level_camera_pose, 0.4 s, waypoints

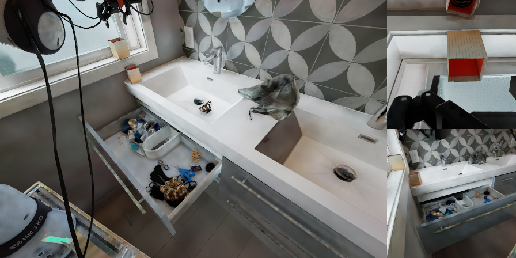R -389 160 921, -31 90 31, -71 0 -70, 87. Camera 447, -4 69 72, 100 6 0
R403540480469590531429500430087

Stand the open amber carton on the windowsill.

done
